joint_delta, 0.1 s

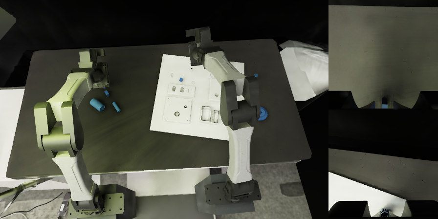R joints 6 133 104 -21 0 0, 566 -189 31, 65 7 -75, 11 -99 1, 13. L joints -3 121 87 -22 -1 -2, 491 229 24, 56 -1 -83, -1 -100 0, 32. Camera -20 -8 877, 40 -2 -92, -9 -100 -1

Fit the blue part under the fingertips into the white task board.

R500505504490498501487 L500500500500500500499
